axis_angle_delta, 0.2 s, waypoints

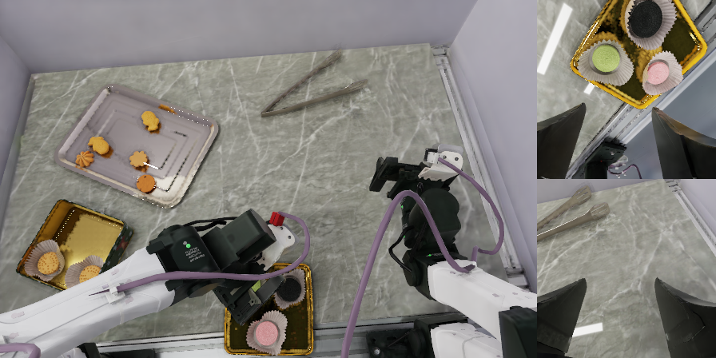R 344 -317 118, 97 -16 -18, -18 -98 -8, 83. L 125 29 113, 1 -30 -95, -81 -57 17, 82. Camera 47 -30 790, 39 -1 -92, -7 -100 -2

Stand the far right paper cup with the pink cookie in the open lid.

right rotation: -0.15 -0.99 -0.05 0.1
left position: 0.2 -0.1 0.6; rotation: -0.85 -0.42 0.32 1.0; gripper: 8.3
